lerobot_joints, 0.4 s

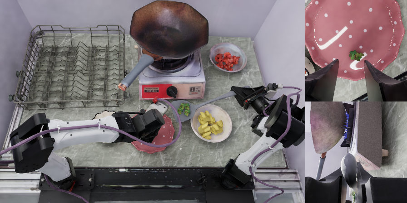R joints -37 106 27 73 -66 75, 347 -356 124, 87 48 -3, 5 -16 -99, 13. L joints -67 86 55 -30 -19 -27, 167 12 82, 48 -30 -82, -57 -82 -3, 43. Camera -179 23 956, 48 -4 -87, -1 -100 4
{"right_j1.pos": -37.2, "right_j2.pos": 106.3, "right_j3.pos": 26.8, "right_j4.pos": 72.7, "right_j5.pos": -66.2, "right_j6.pos": 74.8, "right_grip.pos": 14, "left_j1.pos": -66.9, "left_j2.pos": 86.2, "left_j3.pos": 55.1, "left_j4.pos": -29.7, "left_j5.pos": -19.0, "left_j6.pos": -26.6, "left_grip.pos": 48}

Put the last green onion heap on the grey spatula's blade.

{"right_j1.pos": -37.2, "right_j2.pos": 106.3, "right_j3.pos": 26.8, "right_j4.pos": 72.7, "right_j5.pos": -66.2, "right_j6.pos": 74.8, "right_grip.pos": 0, "left_j1.pos": -67.3, "left_j2.pos": 86.2, "left_j3.pos": 46.3, "left_j4.pos": -18.5, "left_j5.pos": -19.2, "left_j6.pos": -27.5, "left_grip.pos": 49}
